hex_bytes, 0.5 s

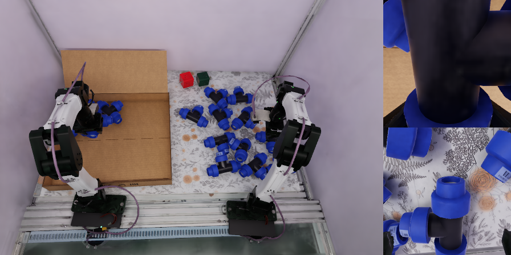R 405 876 513, 0 100 -1, 11 1 99, 92. L -350 877 465, -1 100 -1, 99 1 12, 55. Camera 989, 6 87 50, 100 -7 0

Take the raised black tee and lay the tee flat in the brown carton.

7E380A9007D78097E826684D8088D17FA836834910
